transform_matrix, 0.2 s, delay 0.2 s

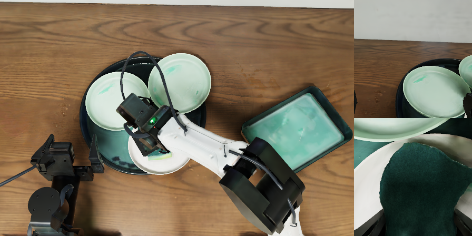R 291 76 41, 21 11 -97, 56 -83 2, 53. L 242 250 175, 99 1 -14, 1 -100 2, 95. Camera 29 16 901, 35 0 -94, 2 -100 1
right matrix: 0.804 0.556 0.212 0.291 0.545 -0.831 0.113 0.076 0.238 0.025 -0.971 0.041; gripper: 0.053
left matrix: 0.144 0.012 0.990 0.242 0.020 -1.000 0.009 0.250 0.989 0.018 -0.144 0.175; gripper: 0.095

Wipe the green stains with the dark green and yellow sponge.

right matrix: 0.828 0.532 0.177 0.296 0.507 -0.845 0.167 0.048 0.239 -0.048 -0.970 0.031; gripper: 0.012
left matrix: 0.143 0.012 0.990 0.242 0.020 -1.000 0.009 0.250 0.989 0.018 -0.143 0.175
